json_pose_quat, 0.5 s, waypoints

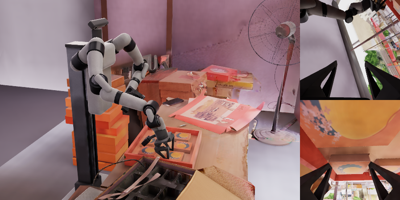R 534 -350 54, 36 3 -93, -5 100 2, 87. L 258 -43 222, 68 -62 39, 69 35 -63, 68. Camera 906 -1661 824, -32 88 -34, 94 34 0
{"right": {"position": [0.534, -0.350, 0.054], "rotation": [0.183, -0.022, 0.983, 0.012], "gripper": 0.087}, "left": {"position": [0.258, -0.043, 0.222], "rotation": [0.610, -0.005, 0.551, -0.569], "gripper": 0.068}}

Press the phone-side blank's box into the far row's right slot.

{"right": {"position": [0.551, -0.349, 0.100], "rotation": [0.264, -0.023, 0.964, 0.007], "gripper": 0.082}, "left": {"gripper": 0.070}}
